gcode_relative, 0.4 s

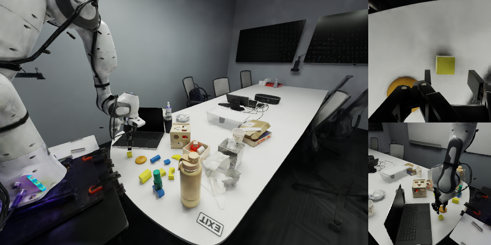R 348 183 79, -20 5 -98, 26 96 0, 54. Camera 189 -573 584, 57 69 -44, 77 -64 -1

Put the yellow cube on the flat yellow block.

G91 G1 X0.3 Y-0.5 Z0.1 A0.1 B-0.1 C0.3 S53.3
